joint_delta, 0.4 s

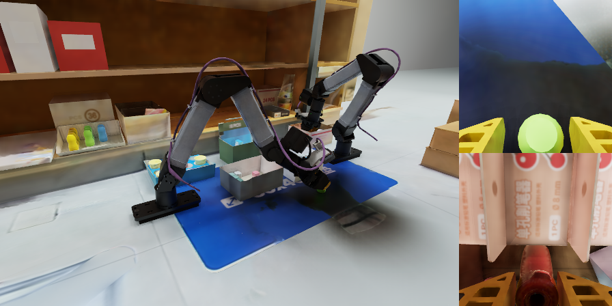R joints 2 68 35 -44 0 -1, 209 -394 57, 22 1 -98, 5 -100 0, 25. L joints -106 119 58 28 3 2, -155 -97 43, -29 -79 -54, -94 34 1, 42. Camera -624 524 449, 81 -44 -39, -48 -88 0

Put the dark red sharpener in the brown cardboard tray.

R500500500500500500499 L500500500500500500490
